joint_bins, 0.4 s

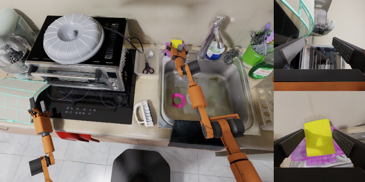R joints 159 -98 -101 -17 -21 26 44, 887 -180 212, 89 -3 -45, -13 -97 -18, 70. L joints -63 -110 63 -121 -145 9 52, 426 581 264, 87 48 10, -15 6 99, 71. Camera 176 -14 1037, 40 7 -91, 9 -100 -4

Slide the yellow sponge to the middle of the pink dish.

128 128 128 127 128 129 127 255 128 128 128 128 128 128 128 255
